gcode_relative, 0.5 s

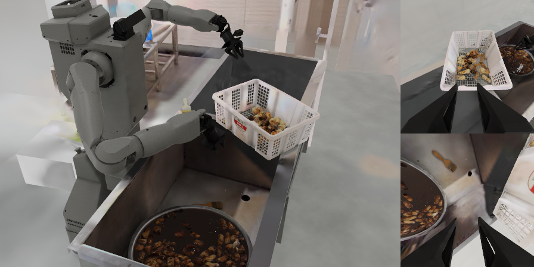R 568 -67 74, 28 33 -90, 41 81 42, 41. L 511 447 313, 66 -43 -61, -55 -84 -1, 39. Camera 968 -1457 1149, -28 78 -56, 94 34 0

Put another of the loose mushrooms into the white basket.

T1 G91 G1 X-23.1 Y-43.2 Z-54.3 A-4.7 B3.6 C0.8 S41.0
T2 G91 G1 X0.0 Y0.0 Z0.0 A0.0 B0.0 C0.0 S40.1
